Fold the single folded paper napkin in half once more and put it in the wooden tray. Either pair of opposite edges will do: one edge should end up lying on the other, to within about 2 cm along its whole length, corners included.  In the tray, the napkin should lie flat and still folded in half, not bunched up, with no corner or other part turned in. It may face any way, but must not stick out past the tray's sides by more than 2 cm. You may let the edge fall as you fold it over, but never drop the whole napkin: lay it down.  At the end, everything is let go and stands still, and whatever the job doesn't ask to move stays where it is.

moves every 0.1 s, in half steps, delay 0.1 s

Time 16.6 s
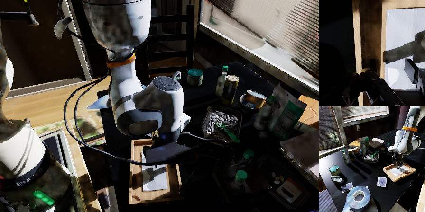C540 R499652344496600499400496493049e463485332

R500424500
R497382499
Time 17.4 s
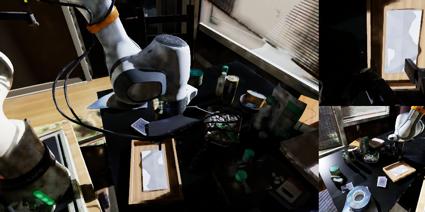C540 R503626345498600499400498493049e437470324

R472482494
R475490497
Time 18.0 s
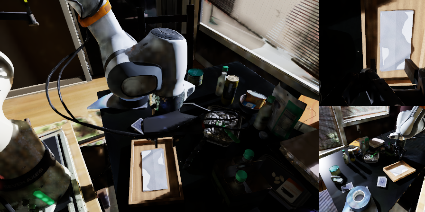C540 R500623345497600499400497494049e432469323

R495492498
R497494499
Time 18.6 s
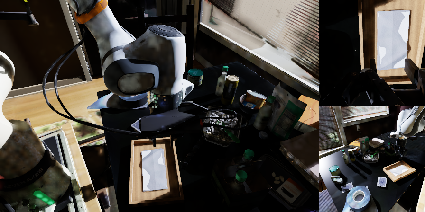C540 R499621344496600499400496493049e430468322

hold
hold
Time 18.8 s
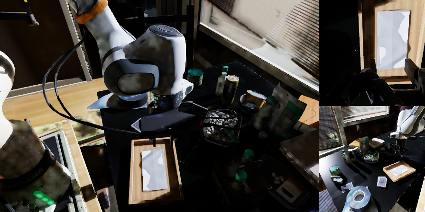C540 R499621344496600499400496493049e430468322

hold
hold
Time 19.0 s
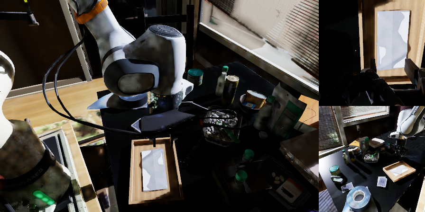C540 R499621344496600499400496493049e430468322

hold
hold
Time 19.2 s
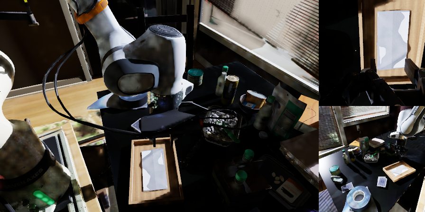C540 R499621344496600499400496493049e430468322

hold
hold
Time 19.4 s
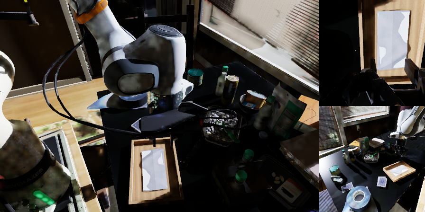C540 R499621344496600499400496493049e430468322

hold
hold
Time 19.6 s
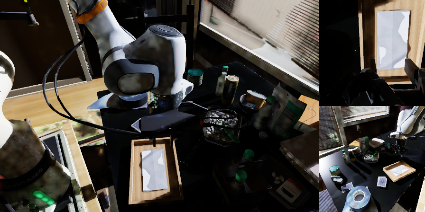C540 R499621344496600499400496493049e430468322

hold
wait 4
R504500500
done
